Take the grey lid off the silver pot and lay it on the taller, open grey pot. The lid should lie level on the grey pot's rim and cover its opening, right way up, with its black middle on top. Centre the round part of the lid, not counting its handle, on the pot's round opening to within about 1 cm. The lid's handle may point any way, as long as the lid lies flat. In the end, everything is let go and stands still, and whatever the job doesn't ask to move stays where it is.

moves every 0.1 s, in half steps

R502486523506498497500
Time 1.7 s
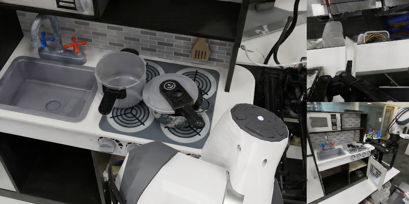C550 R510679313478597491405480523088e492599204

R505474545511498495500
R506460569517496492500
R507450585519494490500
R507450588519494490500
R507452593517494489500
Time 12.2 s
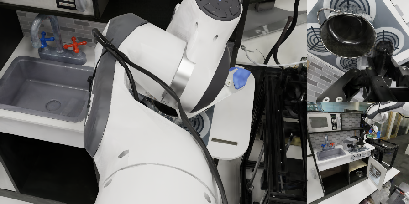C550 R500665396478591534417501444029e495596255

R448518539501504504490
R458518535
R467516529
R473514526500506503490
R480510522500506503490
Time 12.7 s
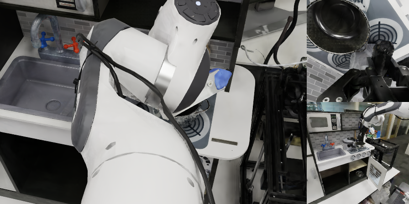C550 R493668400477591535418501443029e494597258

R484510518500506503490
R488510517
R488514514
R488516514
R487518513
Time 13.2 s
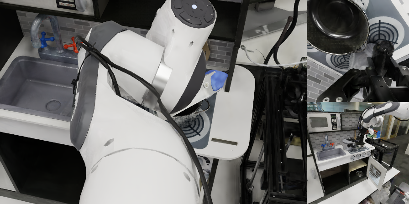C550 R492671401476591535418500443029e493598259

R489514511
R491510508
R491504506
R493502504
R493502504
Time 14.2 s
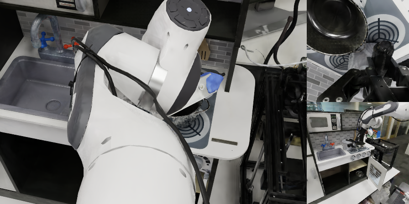C550 R490672402476590535416499445029e493598260

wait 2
R501502501
R503504500
R501506499
R501508499
R501508499
R500508500
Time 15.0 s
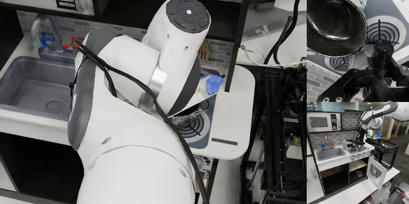C550 R491673402477591535416499446029e493598261

R500506500
hold
hold
hold
R500502500500498500529
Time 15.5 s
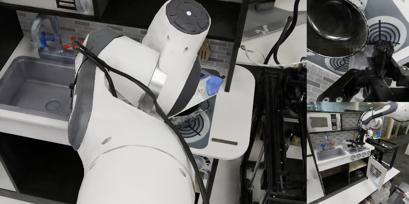C550 R491674402477591536416500446029e493598261

R500500500500498500529
R500500500500498500529
R500500500500498500522
R500500500500498500513
hold
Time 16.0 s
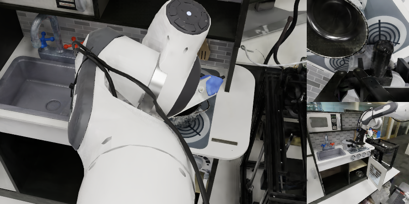C550 R490674402476590535416499446058e493598261

hold
hold
hold
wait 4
R501476499
R503452497
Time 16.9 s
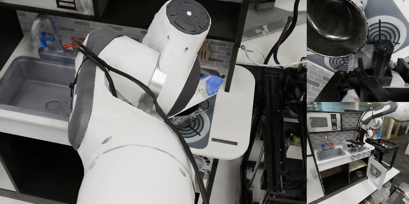C550 R490673403476590536416500445058e493598260

R506418492500500500530
R509394483499500499530
R516386473497502500528
R522392468496504499519
R523428472494504497509
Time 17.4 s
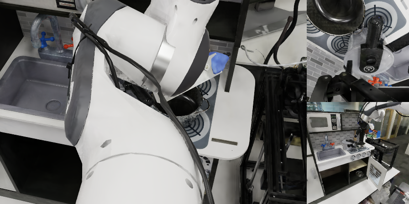C550 R490656401474589537418499443088e494597257

R522462479493506496500
R517488486493506496500
R516500490493506493500
R516502490493506493500
R516502490494506494500
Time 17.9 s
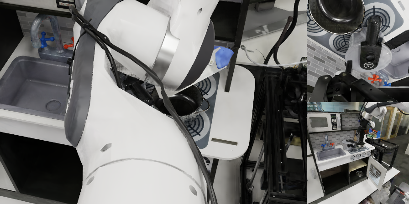C550 R491653400475590537417500444088e494596256

R510498493496504496500
R506496494
R504496496
R501496499
hold
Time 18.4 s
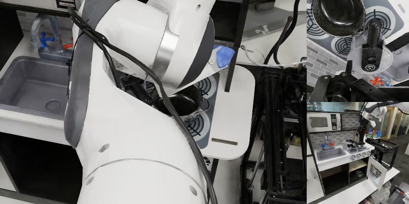C550 R492653399477591536416500445088e494596256

hold
hold
hold
hold
hold
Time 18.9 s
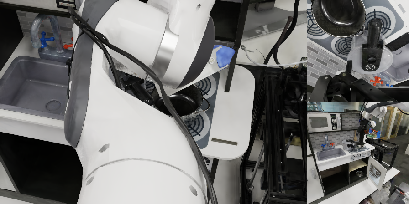C550 R493653399477591536416500445088e494596256

hold
hold
hold
hold
hold
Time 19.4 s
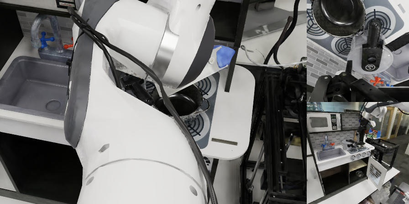C550 R493653399477591536416500445088e494596256

done
